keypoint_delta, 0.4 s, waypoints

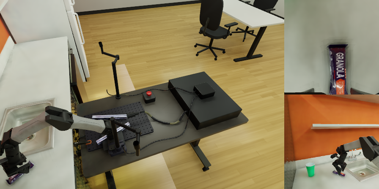R -663 966 402, -20 92 -33, -79 4 61, 73. Camera 1117, 0 70 72, 100 0 0

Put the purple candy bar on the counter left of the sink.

R501455502492495487483491491
